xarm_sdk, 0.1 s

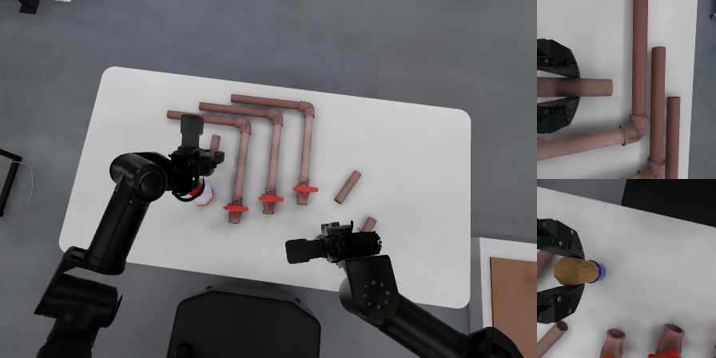R 395 -195 80, 4 3 -100, 97 26 5, 32. L 609 158 32, 46 -7 -88, -1 -100 7, 25. Camera 358 -42 964, 20 3 -98, 14 -99 0
right.set_servo_cartesian([395.4, -195.3, 80.4, 177.0, -1.3, 105.0])
right.set_gripper_position(281)
left.set_servo_cartesian([608.8, 157.9, 32.4, 175.4, -27.4, 1.4])
left.set_gripper_position(224)

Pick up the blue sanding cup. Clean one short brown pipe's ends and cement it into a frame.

right.set_servo_cartesian([404.0, -190.6, 111.6, 170.2, -4.0, 103.2])
right.set_gripper_position(0)
left.set_servo_cartesian([608.4, 149.2, 70.4, 166.6, -27.4, 7.9])
left.set_gripper_position(0)
